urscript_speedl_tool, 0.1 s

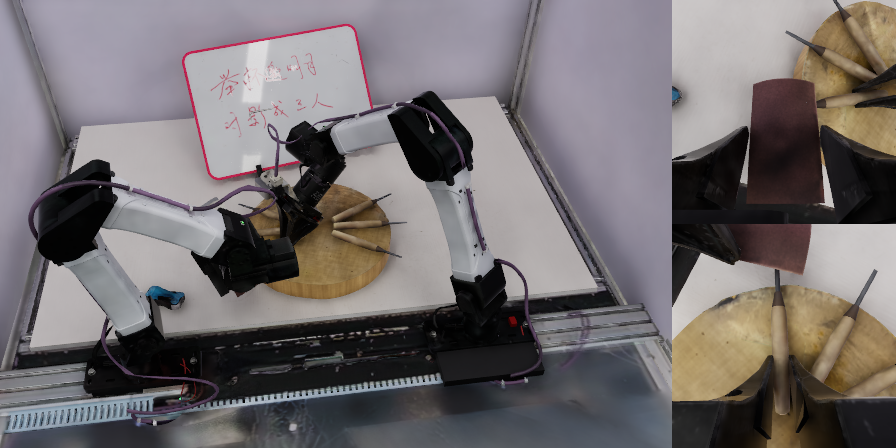R -101 977 976, -61 63 -47, -60 1 80, 15. L -182 950 882, -24 52 82, 84 -30 45, 66. Camera 1041, 0 69 72, 100 0 0

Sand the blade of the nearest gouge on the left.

speedl(in_tool([0.000, 0.000, 0.000, 0.00, 0.00, 0.00]), a=5) # right
rq_move(255) # right
speedl(in_tool([-0.007, 0.007, -0.001, -0.06, -0.02, -0.01]), a=5) # left
rq_move(116) # left
